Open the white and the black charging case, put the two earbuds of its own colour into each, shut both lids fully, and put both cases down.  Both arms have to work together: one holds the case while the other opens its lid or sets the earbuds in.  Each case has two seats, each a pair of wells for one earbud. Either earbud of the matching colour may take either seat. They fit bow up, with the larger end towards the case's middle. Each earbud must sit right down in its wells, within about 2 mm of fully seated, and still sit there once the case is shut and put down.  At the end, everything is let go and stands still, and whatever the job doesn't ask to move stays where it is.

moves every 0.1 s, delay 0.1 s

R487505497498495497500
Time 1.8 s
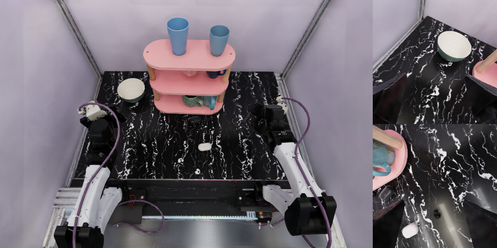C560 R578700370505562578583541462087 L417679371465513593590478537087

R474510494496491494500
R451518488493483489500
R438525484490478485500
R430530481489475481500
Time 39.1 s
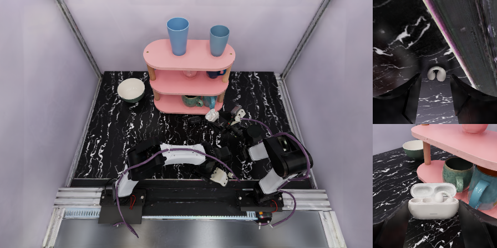C560 R532700378426487566566501575068 L516741323505600495449498414044

L502499500
hold
hold
hold
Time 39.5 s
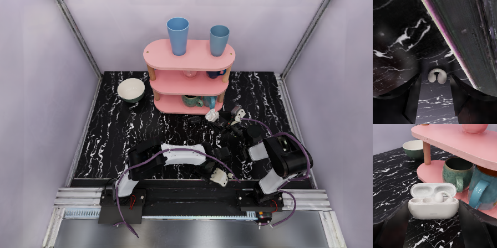C560 R532700378426487566566501575068 L516741323505600495448498415044

L501499499
L502498498
L502498498
L501498499
L501498499500499500474
L501498500500499500474
L501498500500499500481
L501498500500499500493
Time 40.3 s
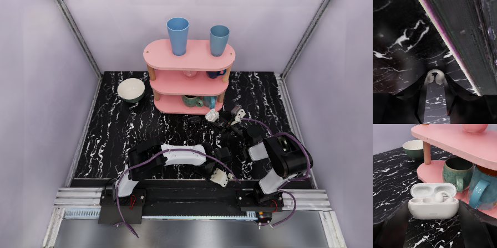C560 R532700378426487566566501575068 L516741323505600495448498415026

L501498500500499500493
L501499500500500500493
L499485500
L498471500
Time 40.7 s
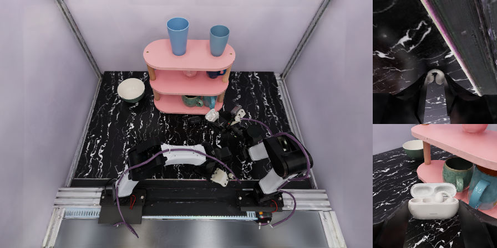C560 R532700378426487566566501575068 L517741323506600495448499415026

L491455509501494500490
L483444518502489500490
L465438534503477499490
L450435549504466499490
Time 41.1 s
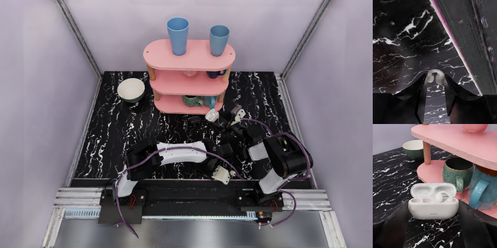C560 R532700378426487566566501575068 L516732324505600495451498413026

L435438555505458500490
L428441552505456501490
L423444538506455501490
L420445527506453501490
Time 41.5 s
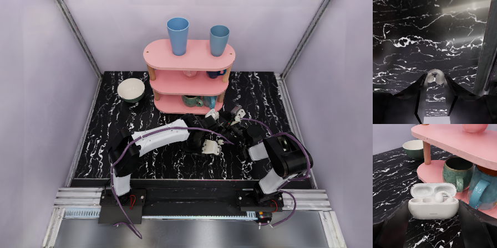C560 R532700378426487566566501575068 L497713343507600502493503400026

R489500498500502500490 L418447517507449500490
R479501495500504500490 L418451511507446500490
R463503492500509499490 L425459508506443501490
R450504488501513499490 L432466506506442501490
